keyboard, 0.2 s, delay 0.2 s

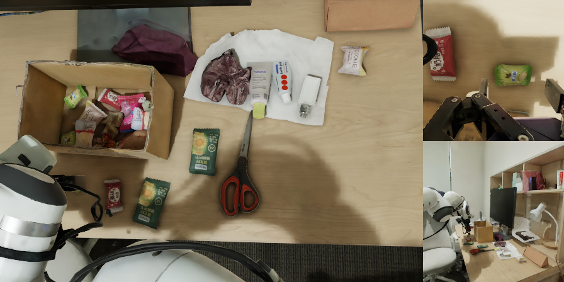R -419 829 68, 0 99 11, -100 1 -6, 69. Camera 868, -15 97 17, 99 15 0

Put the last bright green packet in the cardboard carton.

> d1 f4
